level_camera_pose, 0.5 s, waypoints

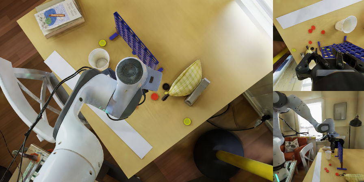R 1 1052 178, 6 99 12, -48 -8 88, 66. Camera 1266, 0 99 12, 100 0 0
R500763294506599512452492588066

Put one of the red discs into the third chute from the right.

R498794275451586490472495596066
